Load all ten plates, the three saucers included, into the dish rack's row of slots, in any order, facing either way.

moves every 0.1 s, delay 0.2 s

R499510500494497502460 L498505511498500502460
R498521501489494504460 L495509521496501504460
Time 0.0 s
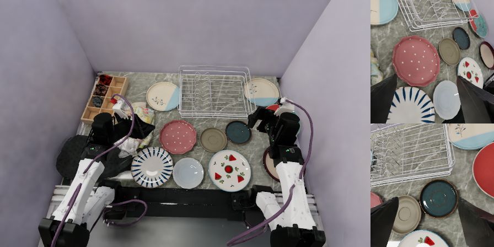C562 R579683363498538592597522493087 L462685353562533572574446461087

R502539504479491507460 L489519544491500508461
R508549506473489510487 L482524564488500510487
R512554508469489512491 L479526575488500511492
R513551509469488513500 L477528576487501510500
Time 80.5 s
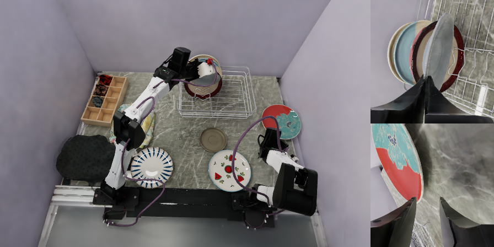C562 R615731358564565542460574446036 L521678417574547549521553418004

R504499498499501497500
R501501497
R499503498
R498503498
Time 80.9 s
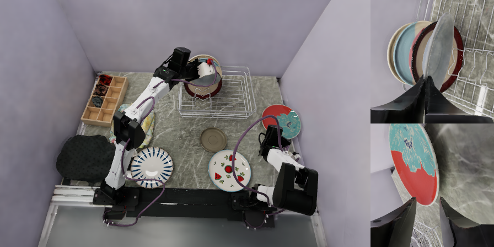C562 R618727360568560542464578449036 L522678417574547549520553418004

R498503498
R498503498
R498503498
R498503498
R498503498
R498503498
R498503499
R498503499
R498503498
R498503498
R498502499
R501513504 L502516503497500502497
R503524509499499502500 L503531505495500503497
R505526512 L504539506494500504497
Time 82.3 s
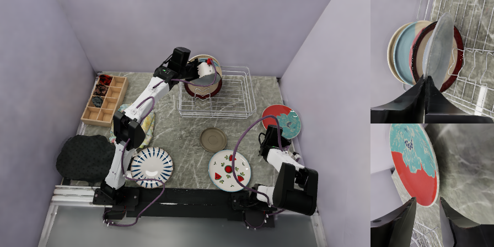C562 R618727360569560541464578448036 L521678417574547549521553418004

R507519514 L503544505493500504496
R508505517506499499500 L503540505494500503497
R508500519507498499500 L503535504495500503497
R507499518506498499495 L503522501497499500497
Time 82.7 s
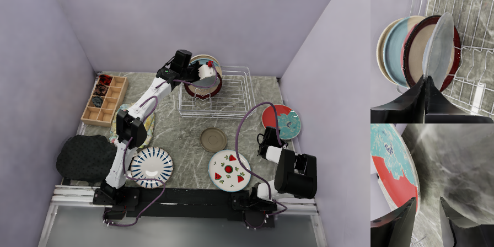C562 R619738361567563538462574444036 L522686419573551546519550415004

R507499516505498499495 L504513498499499498497
R506500515504498499491 L504516492499499497497
R506501514503499500495 L504516486499500497497
R505503513502499500491 L502514488496501497497
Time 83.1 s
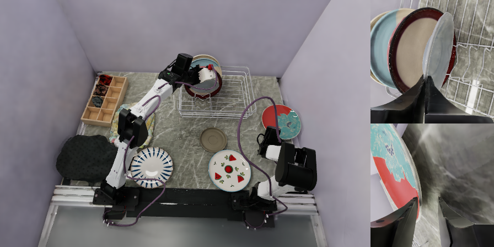C562 R621739364568561540463576447030 L522696418571555544519545413004

R505505512501499500495 L502510495494501497497
R504508509499498501493 L502505499493501496497
R503510507 L501512501490501497497
R501511504497498501500 L500525501487502498497
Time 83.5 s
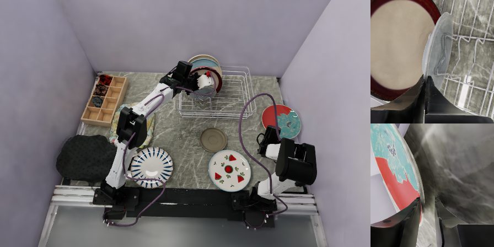C562 R622740366569560541463577449021 L521703417570557542520541411004

R500513501496498502500 L499537500485501500497
R498515497494498502500 L499536499488501502497
R497517494493498503500 L501527499492501503497
R496519492492498503500 L503514497495501502497
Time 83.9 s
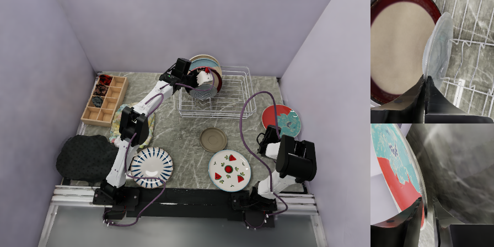C562 R623740368569558543464579451017 L521708420572558537521533408004

R495522490490497503500 L503505497
R495524487489497504496 L502506495497501501497
R494526485488497504500 L502508494497501501497
R493527484488497504484 L502509495497501501497
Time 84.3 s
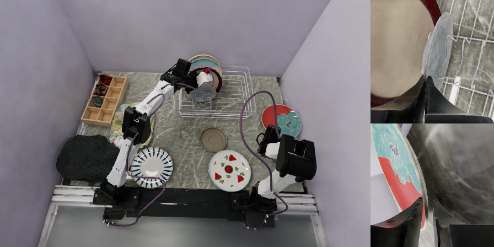C562 R623740368569558543464579451016 L521709420572560536521531407004

R493528482487497504485 L502509495497501501497
R492530482486497505491 L502508495498501501497
R492530481486497505493 L502508496
R501489498498500501493 L502506496
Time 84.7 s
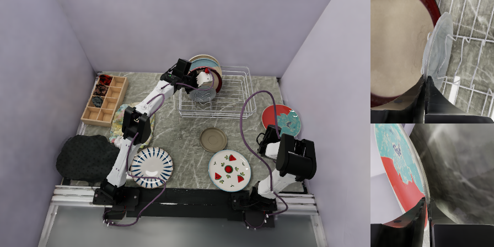C562 R623739369569557544464581453008 L521709420571560536521531407004

R510449516510503497493 L502506496
R510429516510503497493 L502506497
R510415517511503496493 L501504498
R507397519513500493494 L499503499
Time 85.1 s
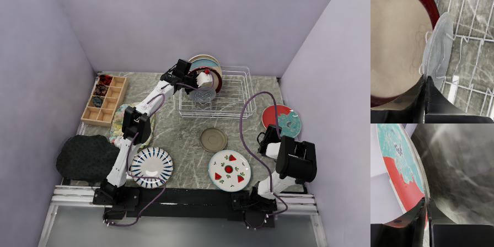C562 R623735368569558543464580452006 L521710419572560535520530407004

R506375526518497490494 L499503500
R500353534524491484494 L498502500
R495340537527486480494 L498502500
R490344534526483477494 L498502500
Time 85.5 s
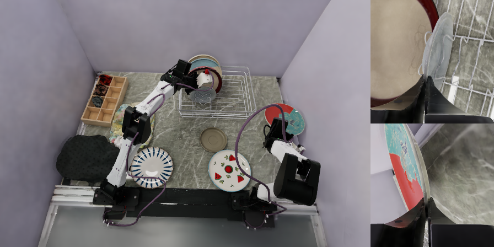C562 R622717368568559544468578446006 L522710419572560535520530407004

R484353530524479475494 L498502500
R485396525517483481494 L498502500
R488434521512487486494 L498502499
R493452518512492491494 L499502499
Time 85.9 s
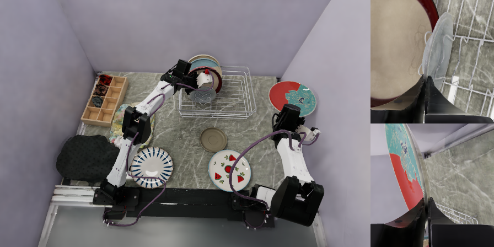C562 R619689375567543560491585448006 L522710419572560535520530407004

R497454516514495494494 L499502499
R499448518518497495494 L498502500
R500443519522498496494 L498502500
R501441520523499496494 L498502500
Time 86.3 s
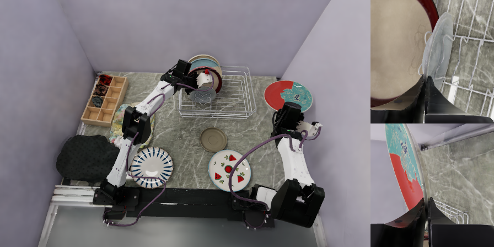C562 R617692374565547560498580439006 L522710419572560535520530407004

R501440521524500496494 L499502499
R502440520524500496494 L499502499
R502442520523500496494 L499502500
R502446518522500497494 L498502500
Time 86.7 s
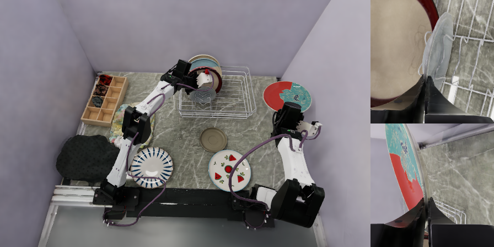C562 R617691375564547560499580440006 L522710419572560535520530407004

R502456514519500497494
R502467510515500498494
R501477507511500499494
R501485506508500499494
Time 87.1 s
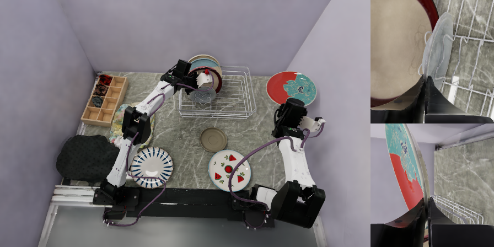C562 R617681378566537566501587450006 L522710419572560535520530407004

R501491504505500500494
R500494503504500500494
R500498502
hold
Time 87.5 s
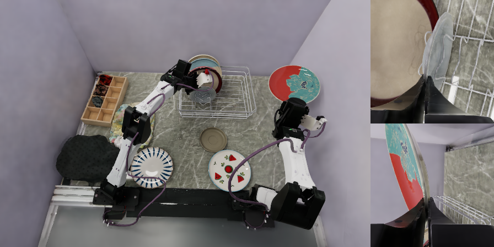C562 R618677380566532568502590456006 L522710419572560535520530407004

R500502500
R500504499
R500504499
R500504499
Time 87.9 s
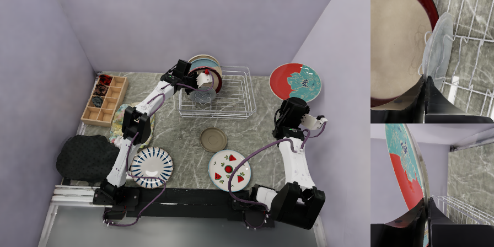C562 R618676380566531569502591458006 L521710419572560535520530407004

R500504499
R500504499
R500504499
R500504499
R494504501495495496494 L507484502504502497519
R487504503491490493494 L513467505509504493519
R475503508485480487494 L513467505509504493516
R464502513481472482494 L515464508511504491500
R457500515479467479494 L509457506512505491500
R454499517479466478494 L502450503513506490500
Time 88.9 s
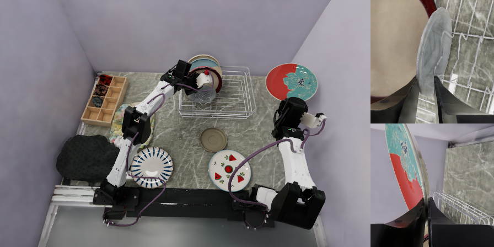C562 R613677382560532574514586451006 L521711419571562535520529407022

R455504517478465477494 L492444497511505490500
R456510515476466477494 L486435490510504490500
R459513511476466477494 L488430471501499487514
R460512508477467477494 L492432453492494486514
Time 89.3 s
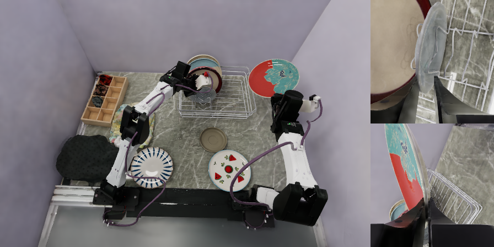C562 R599673388540534585546573449006 L518711415570563532519527406022

R461510505479467477494 L505442434482488486510
R461509504481467476494 L516452425476484485500
R461508503482466476494 L528468419471482485500
R461509503482465476494 L534481416468482485500
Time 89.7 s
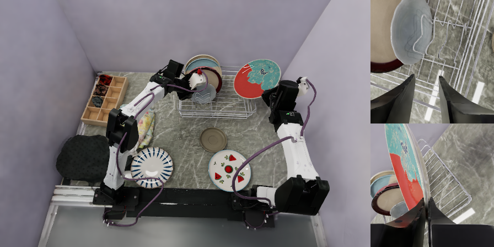C562 R587673391523542588572553456006 L512699399570565531530512405035

R462510502483465476494 L536494425467481484500
R463511501483465475494 L537502435468481483500
R463511500485465474494 L538511441467482483500
R463511499486465474494 L542515443467483481500
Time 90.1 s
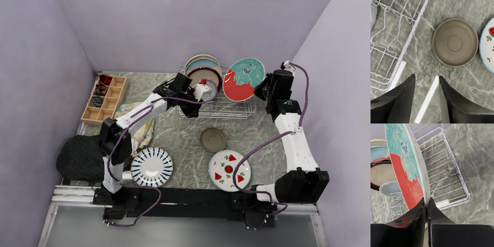C562 R576671394505548588592532477006 L518703370567572517545477414035

R463510500489464474494 L544526444465483483500
R464509500491464474494 L545535444463483485500
R465508500493464473495 L542531450466484486500
R465508501495464473495 L539531455469486488500
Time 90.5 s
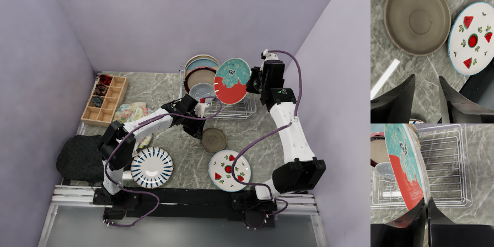C562 R565669397490553584599510505006 L523721348565576501561449439035

R465507501497464473495 L531516473480490489500
R464507502499463473495 L526499489490494489500
R465508502500463473495 L524484503499497487500
R465508502501463473495 L522480507502499487500
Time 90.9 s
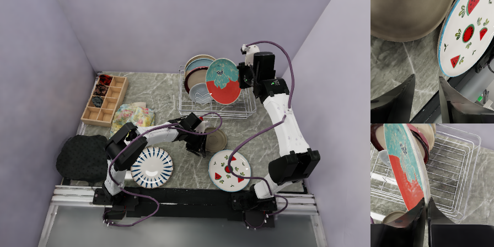C562 R555665400478554581593487534006 L526734334563577489569438463035

R465509501502464473495 L519482507502501488500
R465509501503464473495 L517483506502501489500
R465511500504463473495 L517483505503502489500
R465511500504463473495 L517483505503502489500
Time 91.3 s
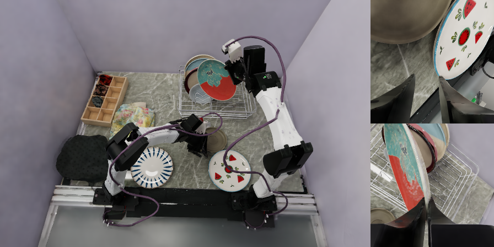C562 R545663403466554577574465558006 L527733334565576491569437465035

R466513500505464474495 L515484505503502490500
R466514500505464474495 L512487505503502492500
R469516500505467476495 L509490504503501494500
R472517500504470478495 L506492504502501496500
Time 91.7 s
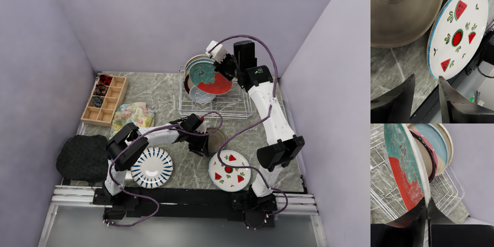C562 R535660406456555571545446571006 L530731335569572490565433464035

R483510498504478483495 L504495503
R493503496503486488495 L501497502
R499503494501491492495 L501497502
R500505494499493493495 L501498502
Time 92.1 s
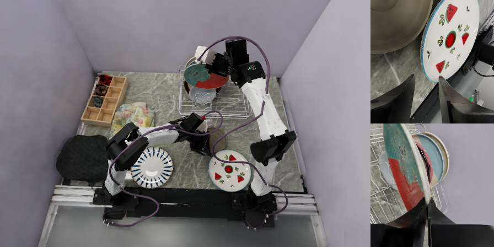C562 R529659408450556567524435572006 L532730335571569490562431463035

R500509494497494494495 L501498502
R500509493497494494495
R499511494496494495495
R499515494496494494495
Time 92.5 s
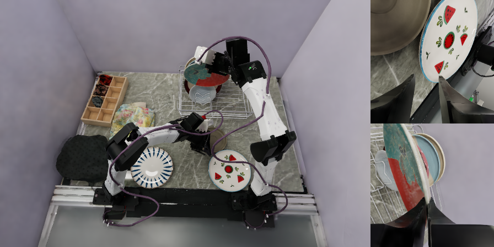C562 R529657409450554567522433571006 L532729336572569490561430463035

R499514494496495495495 L498501499
R499513496496496496495 L498501499
R499512497496498498495
R499509499497499499495 L498501499
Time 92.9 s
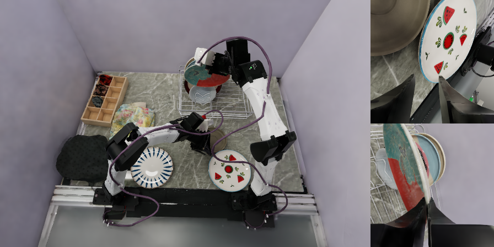C562 R529658407449557565517433572006 L532729336572569490561430463035

R500504499 L498501499
hold
hold
hold
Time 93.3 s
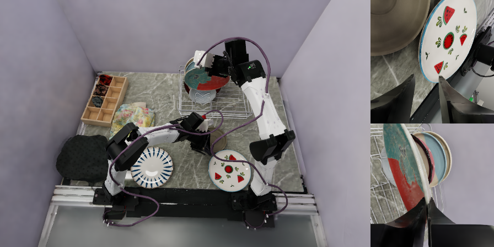C562 R529661407449560562515435574006 L532729335572569490561430463035

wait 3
R500508505500502495495 L504512499501499500500
R500518509501503490495 L509523497
R499523511501504487495 L512529495
R499527512501504484495 L513533494
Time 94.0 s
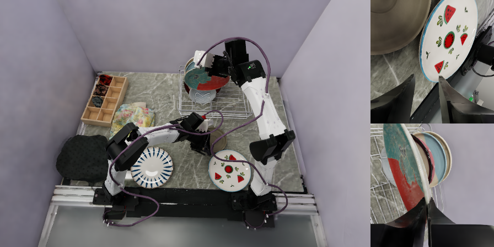C562 R529661407450560563514435574006 L532729336572569491561431462035

R498528511501504484495 L512534493
R498526510501503484495 L510529496
R499526508499503488495 L509524498501498501495
R500527508497502491495 L509521498501498501495
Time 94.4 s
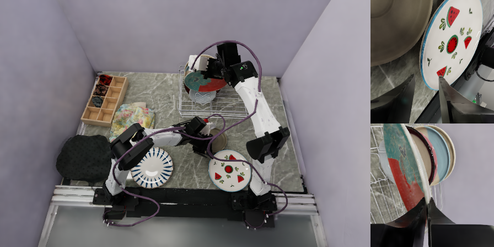C562 R527668409457565563507433574006 L536735333572569491561431462035

R501529509496502492495 L508521497500498501491
R501530510496502493495 L508522496499498501495
R501527510498503494495 L507523496499498502491
R501522510501504496495 L507523496499498502495
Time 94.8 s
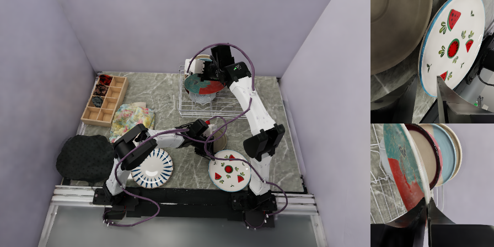C562 R526674411460569560504436577006 L538737332572569492561431461026

R501510502506505499495 L506522497499498502493
R501500494510506502495 L505522498
R503495487511506503494 L503521499500498501495
R505483485514506504495 L502520500
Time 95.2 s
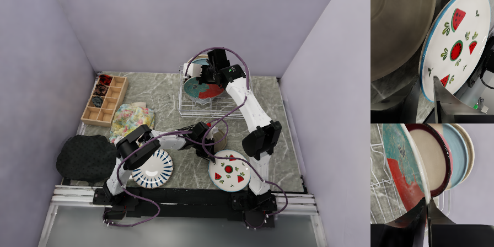C562 R524686410462573557503439579006 L539740331571570491562432462018

R505481488512505504495 L499521499499499502500
R503491489507504502495 L496524497498499504500
R503511495498503501495 L494526496498499505500
R505531499490502499495 L492527495498499506500
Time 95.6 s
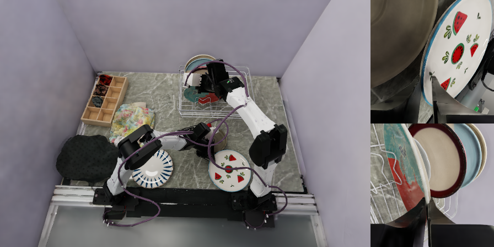C562 R525687406461568562506435575006 L540741331572569492562432462016

R507530503487502498495 L491529494497499506500
R507531505483502498495 L489532493497498507500
R508529507482502498495 L488533493497498508484
R510523505483502498495 L487534492497499508484
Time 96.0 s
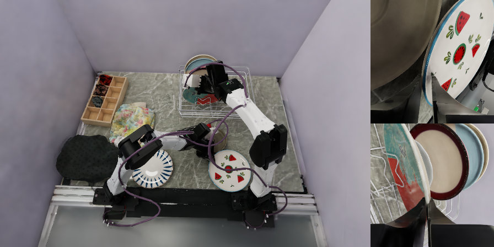C562 R524692407460571559506438578006 L540741331571569492562431463016

R509515503487502497495 L486535492497499509488
R506511503491502496495 L486535492497499509488
R505510500493501496495 L500499496498501500488
R506510497494501497495 L513463500499503491490
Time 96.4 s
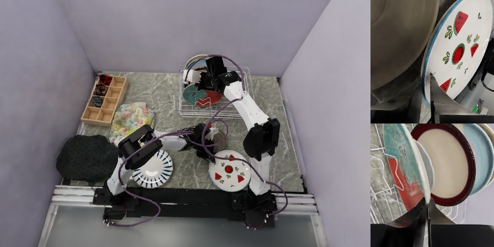C562 R524693411460575553507444583006 L540741331572569492562431463012

R506510496495501497495 L512446502500503490490
R506510496495502497495 L511429504500503490490
R506510496495502497495 L509421507502502490490
R506510496495502497495 L507420508503502490492
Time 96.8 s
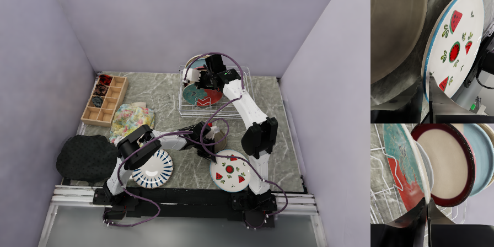C562 R524693411461575553506445583006 L542733331575566490558428462008

R506510496495501497495 L505440507502501492493
R506509496496501497495 L504456508502500493493
R506509497496501498495 L505468508502500493493
R505508497497501498495 L506475507502501493493
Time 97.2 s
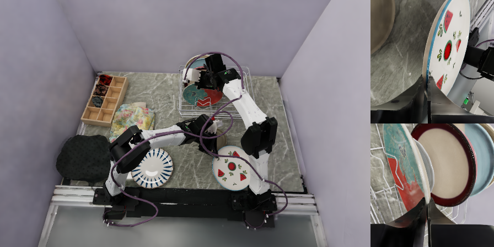C562 R525694411461576552506446584006 L541721331574566490559429461008

R504508497497501498495 L509473508502501491493
R504508497497501498495 L511471509503501489493
R504507497497501498495 L513470510503501489493
R504507497497501498495 L513470510503501489493
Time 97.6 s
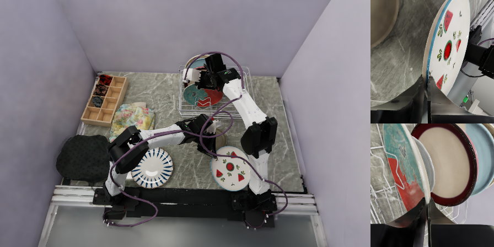C562 R525694411462577552506446584006 L540723330571569489562431462008

R503507497497501499495 L513470509503501489493
R503507497 L511475506503501490493
R503507497 L508481501501502492493
R503507497 L506487497500502494493
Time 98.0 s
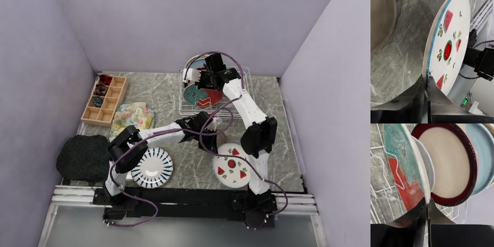C562 R525694411462577551506447584006 L542719334575566492559429461008

R503507497 L504492497499501496493
R503507497 L502497498
R503507497
R502507497 L499503499
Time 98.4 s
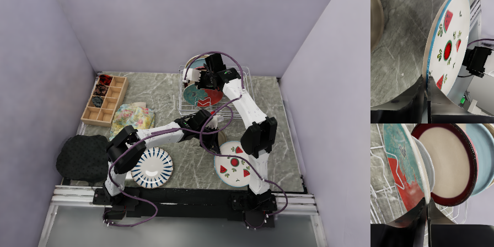C562 R525694411462577551506447584006 L543715333578561490553425460008

R503506497 L499504499
R503506497 L499504499
R502506497 L498504499
R502506497 L498504499
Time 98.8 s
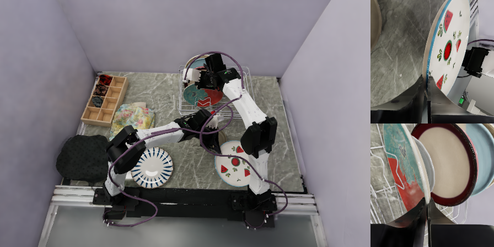C562 R525694411462577551506447584006 L544714333579561491553425461008

R502506497 L498504499
R502506497 L498504499
R502506497 L498504499
R502506497 L498504499
R502506497 L499502500
R502505498
R501505498
R501505498
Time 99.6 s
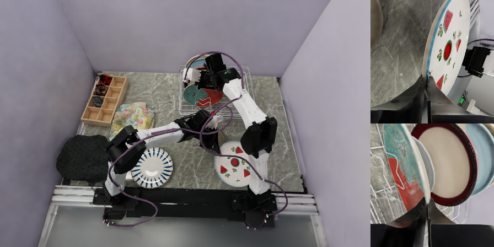C562 R525694411462577552507447584006 L543715333578561490554425461008

R491477506508498504517 L500500500
R482450513518495509517
R483451512517495508515
R481450513518495508500
R486447505516495507500
R492442499516495506500
